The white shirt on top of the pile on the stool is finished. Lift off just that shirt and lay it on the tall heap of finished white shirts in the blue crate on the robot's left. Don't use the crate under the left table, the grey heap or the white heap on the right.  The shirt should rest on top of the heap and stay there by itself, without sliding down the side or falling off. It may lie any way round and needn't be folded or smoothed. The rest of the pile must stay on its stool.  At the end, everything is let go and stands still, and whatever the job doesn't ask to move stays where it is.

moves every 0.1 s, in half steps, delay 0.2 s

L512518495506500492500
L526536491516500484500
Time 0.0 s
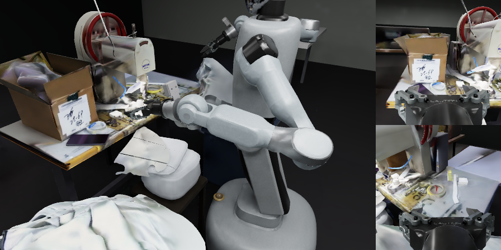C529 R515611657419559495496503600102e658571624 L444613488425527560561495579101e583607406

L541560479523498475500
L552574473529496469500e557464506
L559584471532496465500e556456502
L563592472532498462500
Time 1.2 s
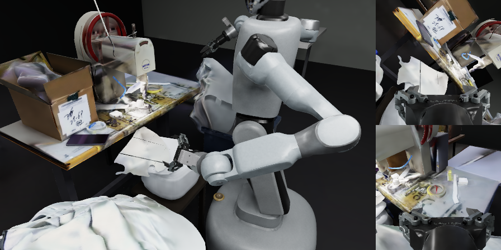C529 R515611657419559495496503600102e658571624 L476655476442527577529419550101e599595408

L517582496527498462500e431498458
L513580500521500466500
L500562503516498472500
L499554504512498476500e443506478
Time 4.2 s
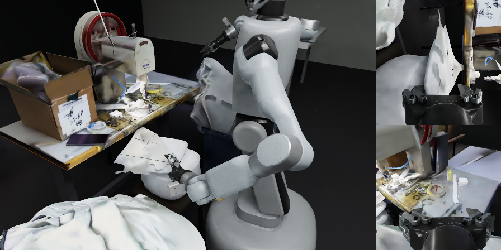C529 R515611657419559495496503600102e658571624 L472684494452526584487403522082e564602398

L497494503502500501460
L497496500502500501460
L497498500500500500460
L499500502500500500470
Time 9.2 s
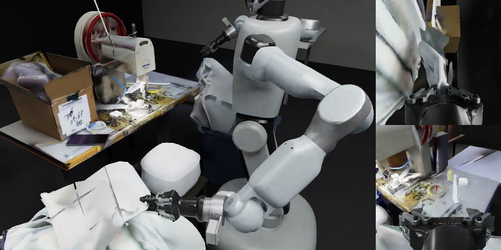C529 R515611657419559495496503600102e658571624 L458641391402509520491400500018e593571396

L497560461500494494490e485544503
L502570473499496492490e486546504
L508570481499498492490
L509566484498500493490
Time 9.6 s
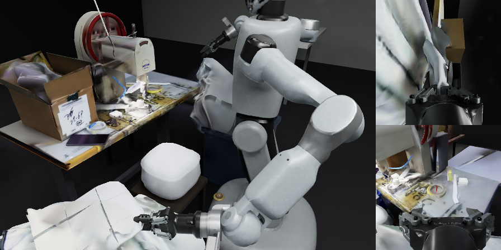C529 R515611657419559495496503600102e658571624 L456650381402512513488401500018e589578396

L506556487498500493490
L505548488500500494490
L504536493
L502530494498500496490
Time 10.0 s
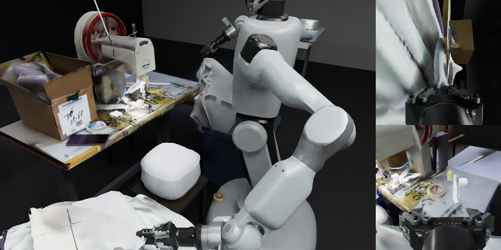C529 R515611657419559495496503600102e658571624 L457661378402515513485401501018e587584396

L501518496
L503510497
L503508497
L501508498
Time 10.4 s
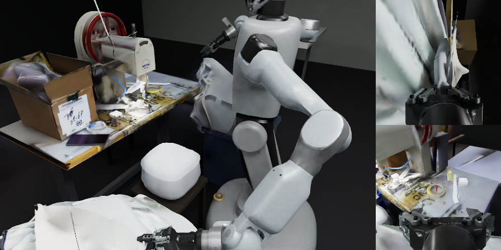C529 R515611657419559495496503600102e658571624 L457664378402516513484401501018e585586396

L501508498
L501508498
L501506498
L501504498
L501504498
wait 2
L500502500500500500538
L500502500500500500538
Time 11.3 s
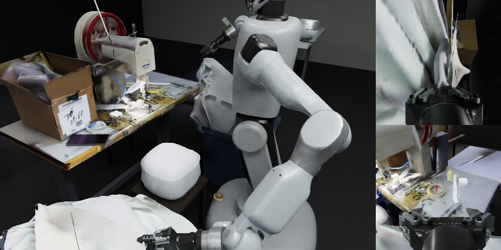C529 R515611657419559495496503600102e658571624 L457665378402517513483401501018e585586396

L500498500500500500532
L496494502502500501514
L496494502
L499494502
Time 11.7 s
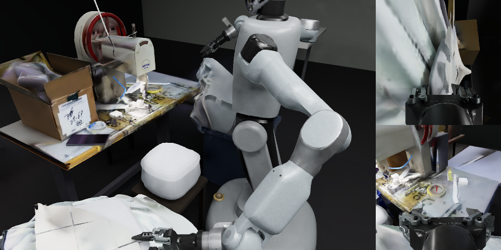C529 R515611657419559495496503600102e658571624 L458666377403518513482402502053e585586396

L499496502
hold
L529496496
L559496492
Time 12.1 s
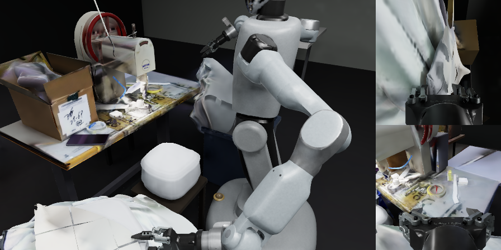C529 R515611657419559495496503600102e658571624 L458666377402518513482402501055e585586396

L557502491
L555492491498498499513
L556476492500500500513
L559482492498498499509e521456500
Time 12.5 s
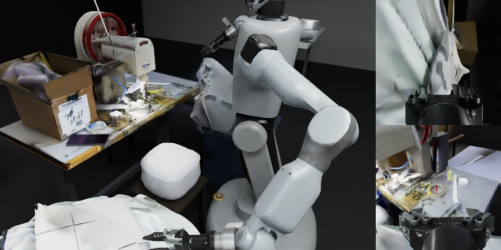C529 R515611657419559495496503600102e658571624 L466665376402518513482402501055e589583397

L566462493498500499536e527438499
L579442496501502498534
L553460493500500500525
L516490500500500500508
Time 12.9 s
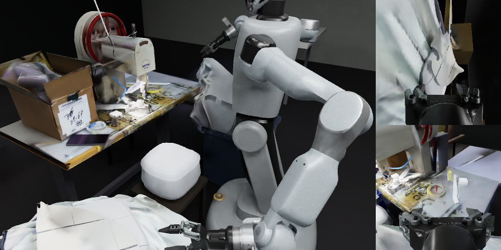C529 R515611657419559495496503600102e658571624 L479657374402517512483402501084e595573398

L496500507
hold
hold
hold
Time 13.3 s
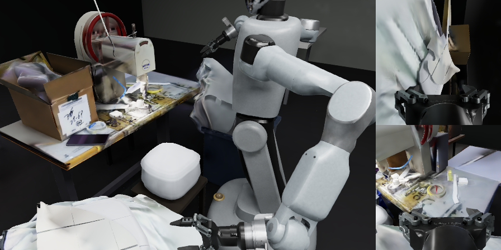C529 R515611657419559495496503600102e658571624 L484654374402517512483402501101e598568399

hold
hold
hold
hold
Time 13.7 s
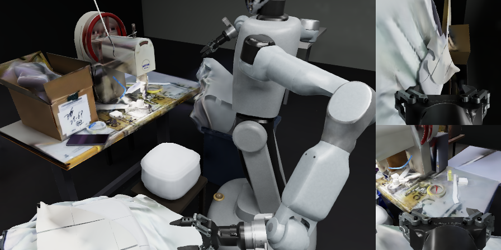C529 R515611657419559495496503600102e658571624 L484654374402517512483402501101e598569399

hold
hold
hold
hold
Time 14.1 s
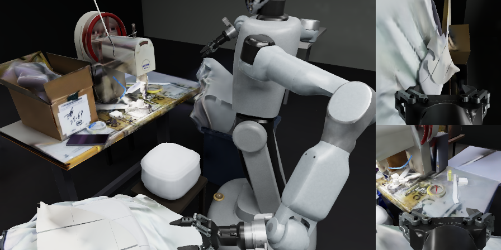C529 R515611657419559495496503600102e658571624 L484654374402517512483402501101e598569399

hold
hold
hold
hold
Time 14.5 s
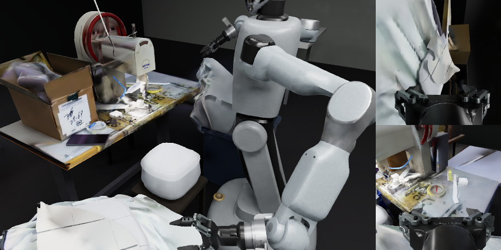C529 R515611657419559495496503600102e658571624 L484654374402517512483402501101e598569399

done
